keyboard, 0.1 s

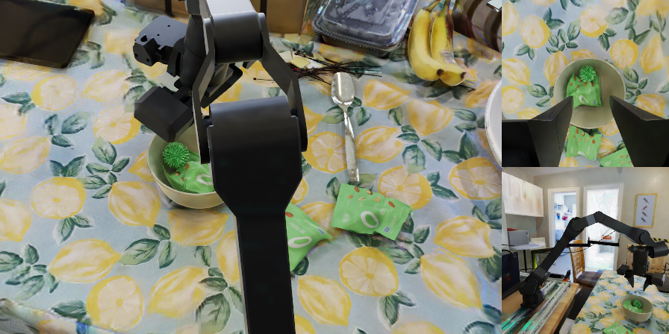R -73 715 657, -20 97 13, 57 1 82, 44. Camera 860, 0 78 62, 100 0 0

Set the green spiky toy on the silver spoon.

> a3 f11 w2
